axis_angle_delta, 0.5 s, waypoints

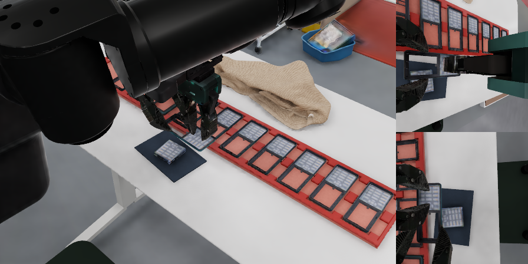R 389 -53 72, 1 1 -100, 3 100 1, 27. L 388 12 62, -1 -70 -71, -100 2 0, 54. Camera -182 -559 763, 55 49 -67, 67 -75 0

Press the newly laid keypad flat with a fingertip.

right position: -0.1 0.0 -0.5; rotation: -0.51 0.67 0.54 0.2; gripper: 2.4
left position: 0.0 0.0 0.0; rotation: -0.29 -0.72 0.63 0.1; gripper: 4.0
